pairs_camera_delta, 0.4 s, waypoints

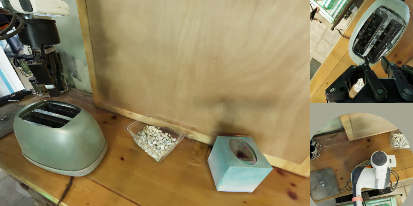R -266 -36 387, -3 88 47, -27 -46 84, 35. Camera 466, 5 -82 -56

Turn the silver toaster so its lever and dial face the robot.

position x=-41 y=+1 z=+12 rotation rx=+4.5 ry=+26.5 rz=+17.5 grip=-3
